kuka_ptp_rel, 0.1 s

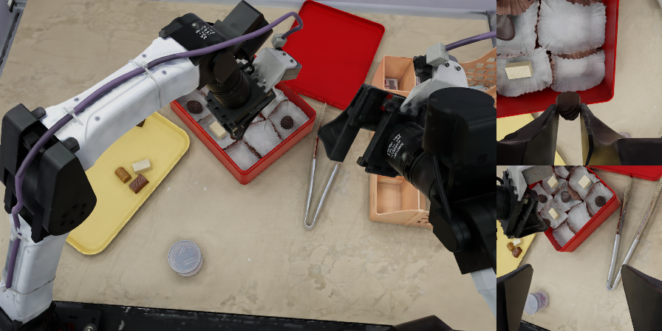R joints 18 57 60 -35 -5 28, 282 -177 263, 76 34 -56, 8 -90 -43, 87. L joints -39 128 119 -64 9 9, 359 -3 116, 12 -30 -95, -76 -65 11, 22. Camera -3 -43 808, 38 2 -92, 7 -100 1

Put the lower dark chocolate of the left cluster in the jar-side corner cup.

L: PTP_REL {A1 -0.14, A2 0.49, A3 0.63, A4 -0.11, A5 -0.06, A6 -0.33}
L: GRIP(2.0)
